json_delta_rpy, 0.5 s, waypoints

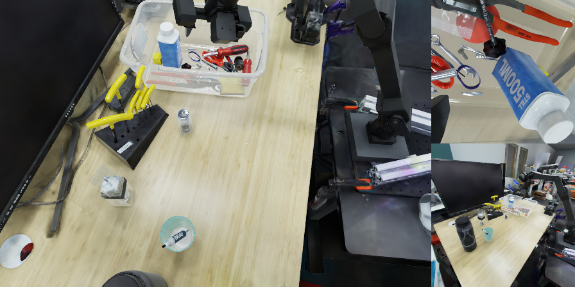R 501 -160 202, 41 -13 -90, 87 34 34, 77. Camera 429 404 701, 3 -45 -89, -100 -7 0

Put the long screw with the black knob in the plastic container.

{"done": true}
